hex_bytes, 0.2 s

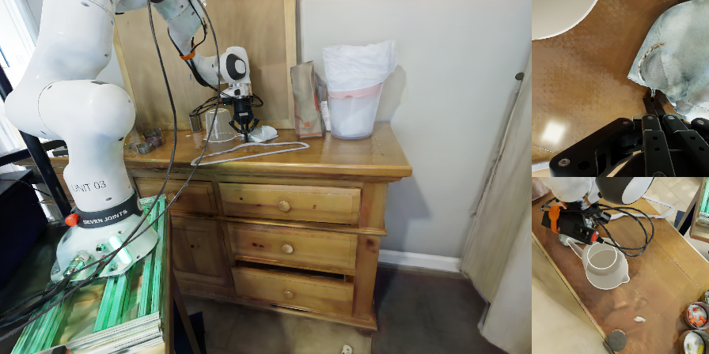R -114 338 1031, 1 98 -19, 98 3 21, 3. Camera 352, -4 45 89, 100 9 0

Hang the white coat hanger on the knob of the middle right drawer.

7DC78E7E7800800800FFD
